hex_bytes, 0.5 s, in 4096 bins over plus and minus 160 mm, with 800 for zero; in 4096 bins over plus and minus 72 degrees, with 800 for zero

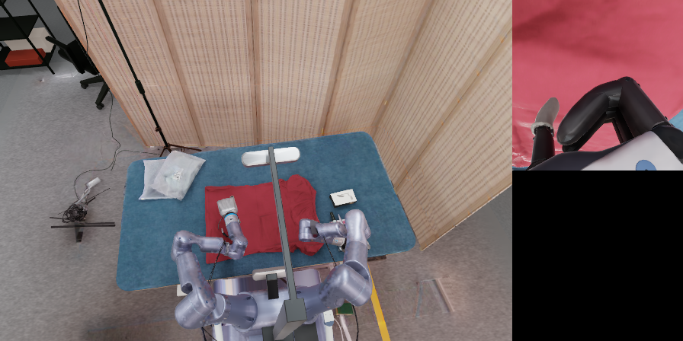R 399 1325 403, 1 100 -1, 98 -1 18, 56, tips -10 92 131, -19 142 143, -22 84 85, -39 81 76, -54 84 60. L -132 1299 576, 34 93 11, -31 -1 95, 98, tips 9 76 142, 17 165 139, 25 83 89, 39 87 72, 55 88 60. Camera 1376, -2 85 53, 100 2 0

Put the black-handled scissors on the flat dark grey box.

7F17F38B9808800811589800800800802817800800800800800800800800800800800800800800800800027800800800800800800800800800800800800800800800
